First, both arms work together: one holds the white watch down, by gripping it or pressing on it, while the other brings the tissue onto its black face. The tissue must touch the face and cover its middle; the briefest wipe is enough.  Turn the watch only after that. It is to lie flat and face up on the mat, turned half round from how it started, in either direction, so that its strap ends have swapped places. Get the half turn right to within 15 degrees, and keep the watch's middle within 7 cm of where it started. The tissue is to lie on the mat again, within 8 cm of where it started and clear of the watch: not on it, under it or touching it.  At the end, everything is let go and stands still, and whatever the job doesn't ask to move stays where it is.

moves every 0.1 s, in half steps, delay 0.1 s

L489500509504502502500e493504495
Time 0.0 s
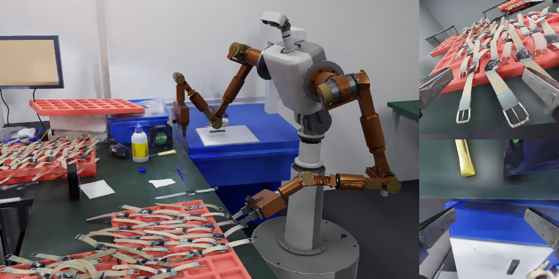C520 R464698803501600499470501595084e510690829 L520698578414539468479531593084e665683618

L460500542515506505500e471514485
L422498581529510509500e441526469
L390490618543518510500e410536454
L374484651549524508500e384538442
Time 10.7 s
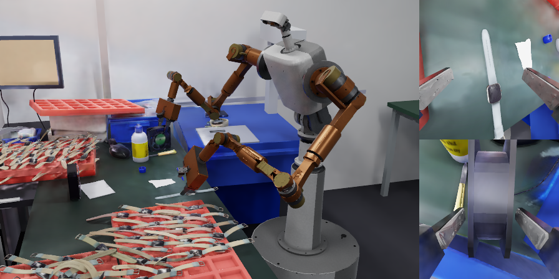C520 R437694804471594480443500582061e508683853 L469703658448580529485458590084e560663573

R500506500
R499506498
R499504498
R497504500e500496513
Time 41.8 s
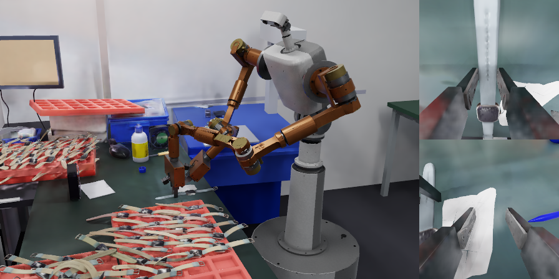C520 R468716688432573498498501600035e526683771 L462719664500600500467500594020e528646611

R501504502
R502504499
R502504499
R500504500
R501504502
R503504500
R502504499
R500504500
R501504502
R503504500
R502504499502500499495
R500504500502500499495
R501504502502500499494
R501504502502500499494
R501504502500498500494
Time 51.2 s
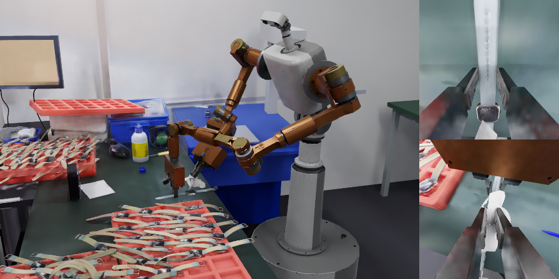C520 R482700671442573464447500585008e523683773 L462719664500600500467500594020e528646611

R511500472500490500500
R509500471500490500500
R504500483e510498494
R504506486498496501500e516500494
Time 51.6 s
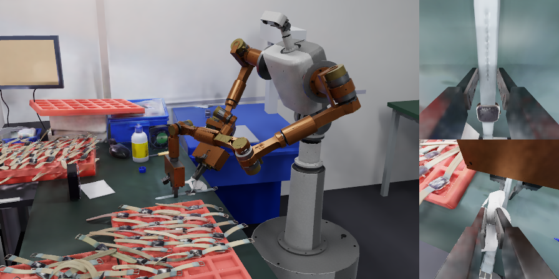C520 R483700665445573460441500581008e523682771 L462719664500600500467500594020e528646611

R507514481
R505510488
R500514500
R494522505
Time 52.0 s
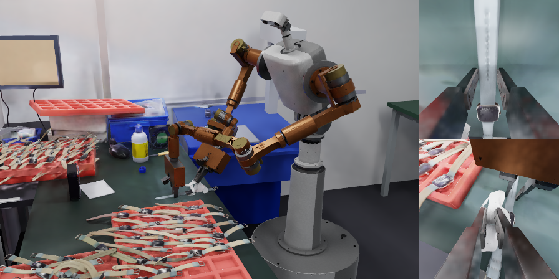C520 R485702662445573459440500580008e525682770 L462719664500600500467500594020e528646611

R495514504
R494514508
R490520513
R489524515
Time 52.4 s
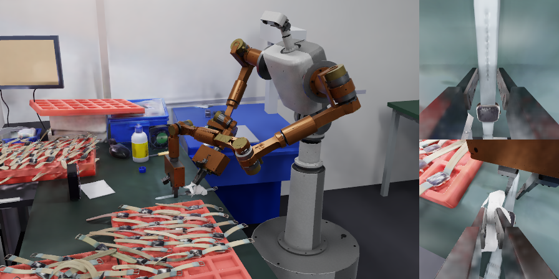C520 R483705664445573459440500580008e525683772 L462719664500600500467500594020e528646611

R490522516
R489520518
R490520519
R493516514
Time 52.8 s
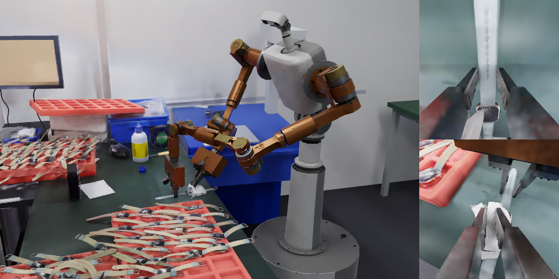C520 R481708666445572457439500579008e524685776 L462719664500600500467500594020e528646611

R493514514
R493514514
R492514515
R493512514
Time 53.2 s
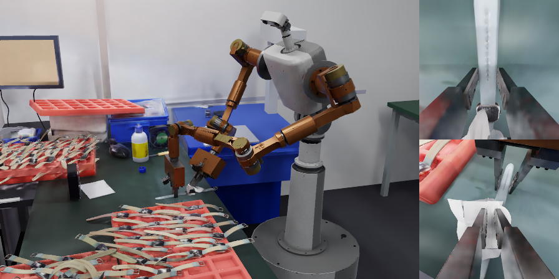C520 R480711668445571457439501580007e523686779 L462719664500600500467500594020e528646611

R495514512
R495514510
R497510505502500499507
R498506504
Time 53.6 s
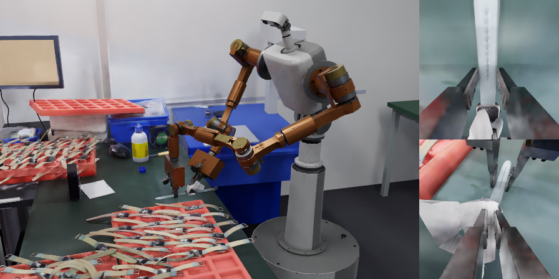C520 R478712670445571457439501580005e523687781 L462719664500600500467500594020e528646611

R500504506
R499502508500500500507
R496502511
R498502513503500500507
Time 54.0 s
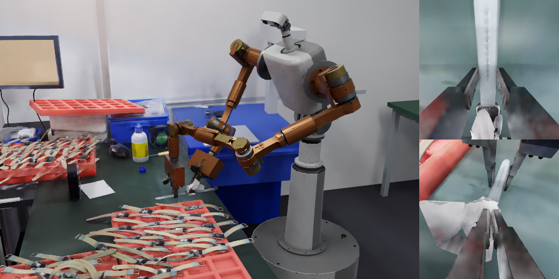C520 R478713671445571457439501580002e523688782 L462719664500600500467500594020e528646611

R498500510
R498500507500500500507
R498500507e508504506
R498500507
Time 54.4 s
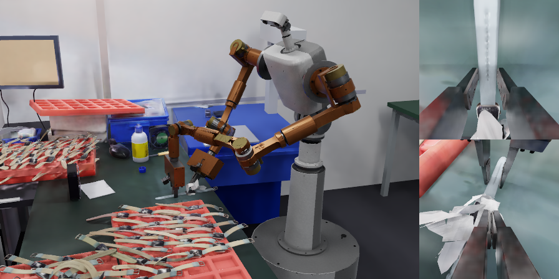C520 R478713673445572458439500580000e523688784 L462719664500600500467500594020e528646611

R500500506
R498500504
R498500504
R498500504
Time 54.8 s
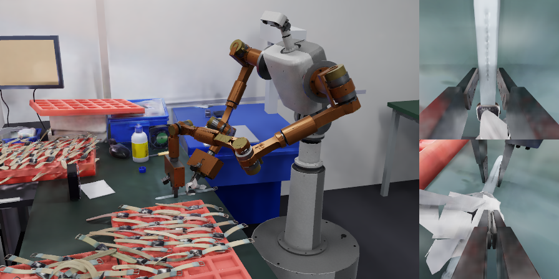C520 R477713674445572458439500580000e523689785 L462719664500600500467500594020e528646611

R498500504
R500500506
R498498507
R497496508
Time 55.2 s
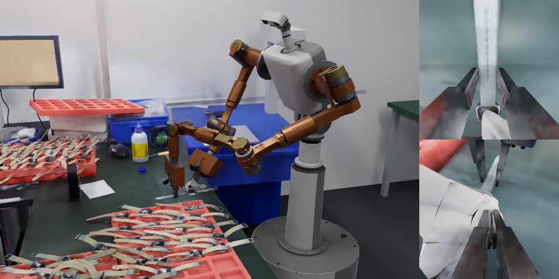C520 R477713675445572458439500580000e523689785 L462719664500600500467500594020e528646611

R497496505
hold
hold
hold
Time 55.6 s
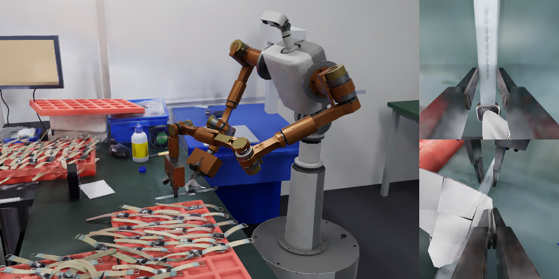C520 R477713676445572458440500580000e523689786 L462719664500600500467500594020e528646611

hold
hold
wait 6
R501490504
R502480506
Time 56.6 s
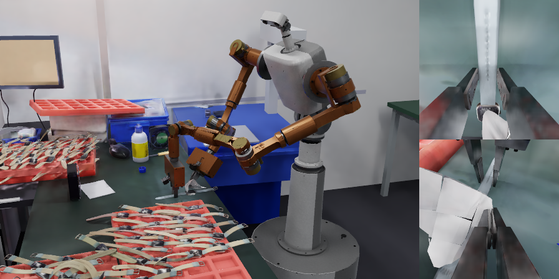C520 R477712677445572458439500580000e523689786 L462719664500600500467500594020e528646611

R504476507
R507474508
R505480506
R508480506
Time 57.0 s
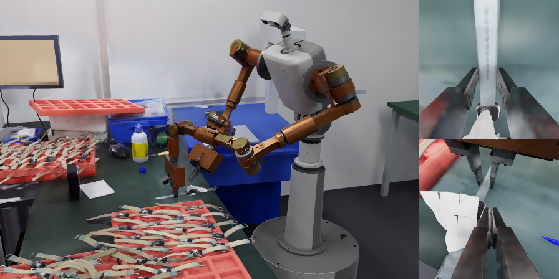C520 R477708678445572459440500580000e523689786 L462719664500600500467500594020e528646611

R512478508
R509482508
R503492503
hold
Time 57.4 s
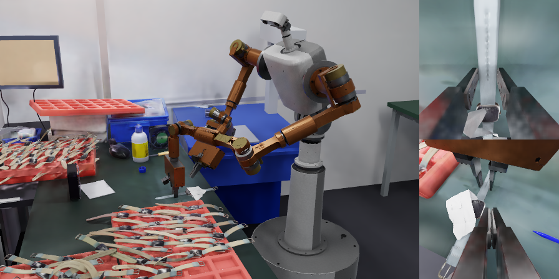C520 R479704680445572459440500580000e523689786 L462719664500600500467500594020e528646611

hold
hold
hold
hold
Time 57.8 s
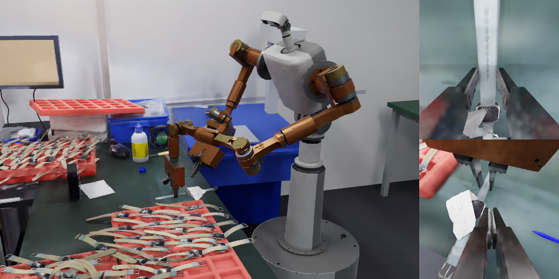C520 R479704680445572458440500580000e523689786 L462719664500600500467500594020e528646611

hold
hold
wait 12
R501502489
R502504477
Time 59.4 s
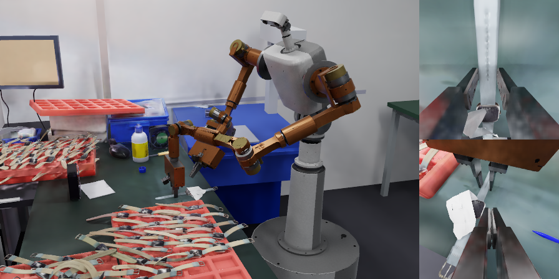C520 R479704680445573459440500580000e523689785 L462719664500600500467500594020e528646611

R502504472
R501502470
R501504470
R501504470
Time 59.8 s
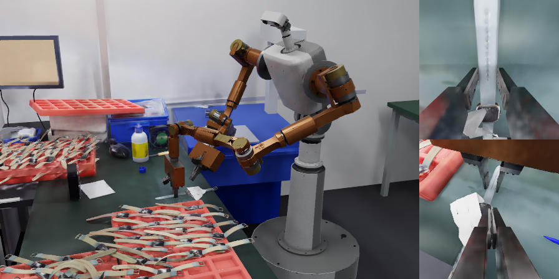C520 R479706675445573459440499580000e523687781 L462719664500600500467500594020e528646611

R499504472
R498502473
R499502472
R499502477
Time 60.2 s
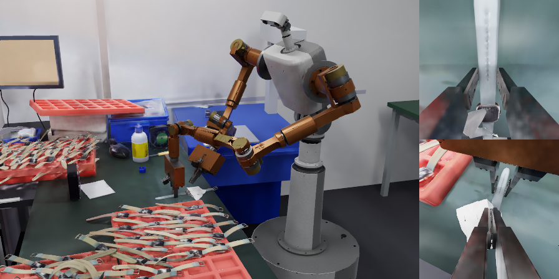C520 R479707669445573459440499580000e523685777 L462719664500600500467500594020e528646611

R499506480
R497512481
R498512483
R498510486
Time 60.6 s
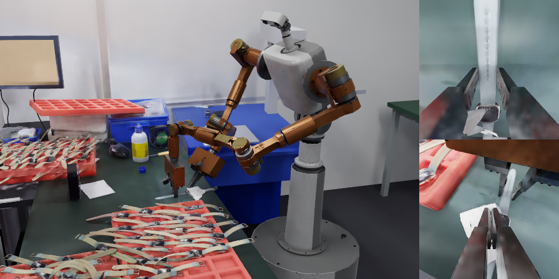C520 R479708665445573459440499580000e523684774 L462719664500600500467500594020e528646611

R499512493
R499514498
R500514500
R503510503
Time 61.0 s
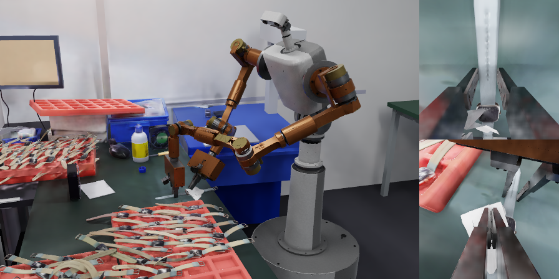C520 R479710663445573459439500580000e523683773 L462719664500600500467500594020e528646611

R505508506
R507506508
R504504507
R502504506
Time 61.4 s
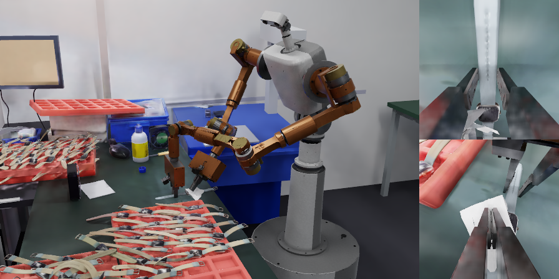C520 R480712664445573459439500580000e524684774 L462719664500600500467500594020e528646611

R502506506
R502506506
R502504506
R503504503
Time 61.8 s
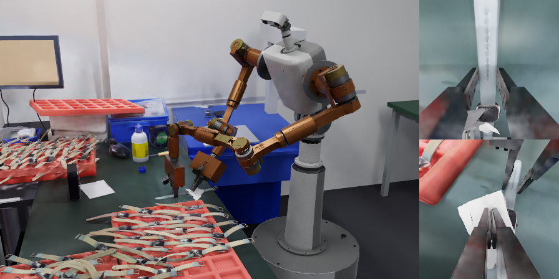C520 R480713665445573459439500580000e525685775 L462719664500600500467500594020e528646611

R503504503
R500504503
R500504503
R500504503
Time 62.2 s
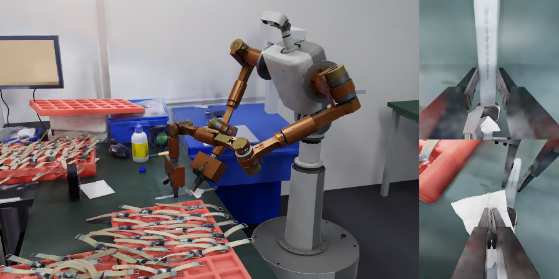C520 R481713665445573459439500580000e525685776 L462719664500600500467500594020e528646611

R500504503
R500504503
R500504503
R500506503
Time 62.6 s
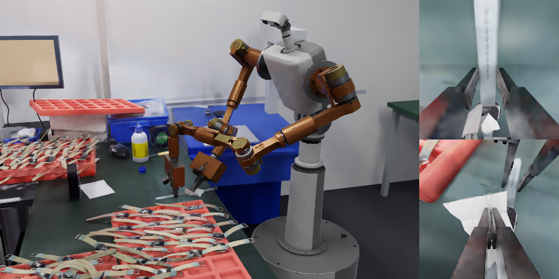C520 R481714665445572458439500579000e525686777 L462719664500600500467500594020e528646611

R500506503
R500504503
R500504503
R500504503
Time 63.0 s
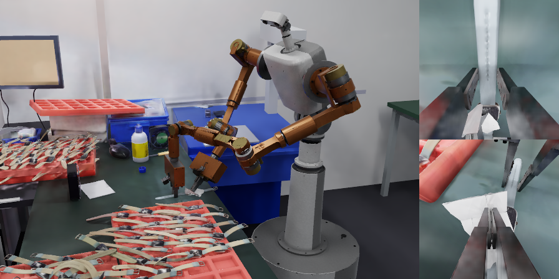C520 R481714665445572457439500579000e525686777 L462719664500600500467500594020e528646611

hold
hold
hold
hold
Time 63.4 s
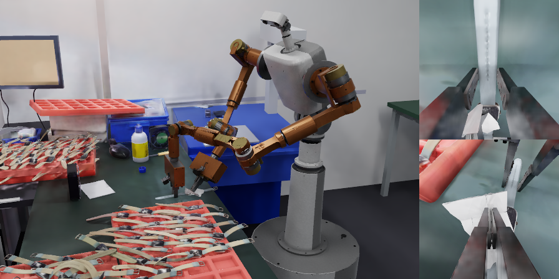C520 R481714665445572457439500579000e525686777 L462719664500600500467500594020e528646611

hold
hold
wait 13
R497502505
R496502511
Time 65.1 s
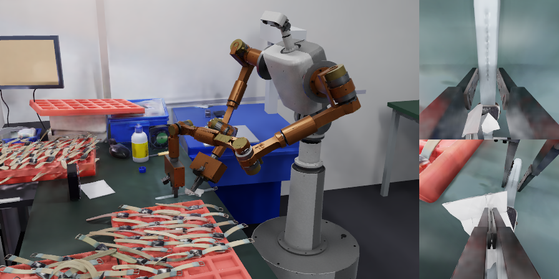C520 R481714665445572457439500579000e525686778 L462719664500600500467500594020e528646611

R495502515
R495502515
R495502512
R497502508
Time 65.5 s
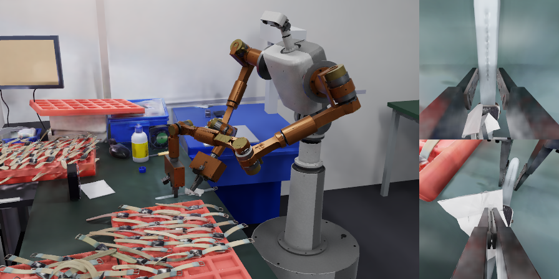C520 R480714667445571457439501579000e525687779 L462719664500600500467500594020e528646611

R498502510
R496502511
R495504512
R496504511
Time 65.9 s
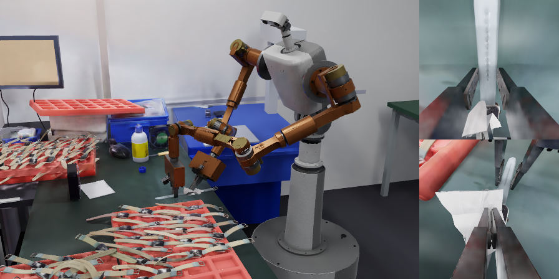C520 R480714669445572457439501579000e524687781 L462719664500600500467500594020e528646611

R497502508
R497502508
R497502508
R498504507
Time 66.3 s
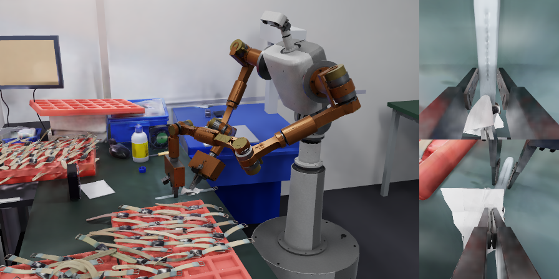C520 R479714670445572457439501579000e524688782 L462719664500600500467500594020e528646611

R498504507
R498502507
R497502508
R497502508
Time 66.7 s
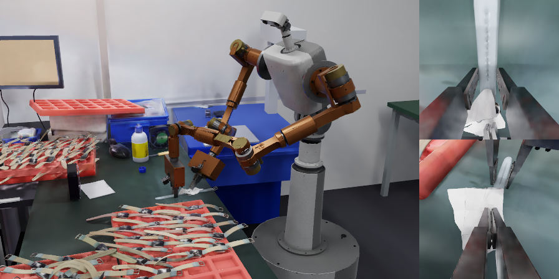C520 R479714671445571457439501579000e524688783 L462719664500600500467500594020e528646611

R498502507
R498504507
R498504507
R498502507
